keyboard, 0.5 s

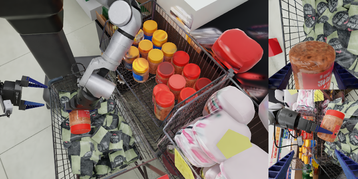R -383 848 422, 92 39 1, -36 86 -36, 103. L -260 975 407, -43 90 4, 88 42 21, 88. Camera 1142, 0 88 47, 100 1 0

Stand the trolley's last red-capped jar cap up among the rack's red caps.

R> d16 f8 s1 i11 e1 l2 L> d60 r30 w23 k5 e3 l5 x41
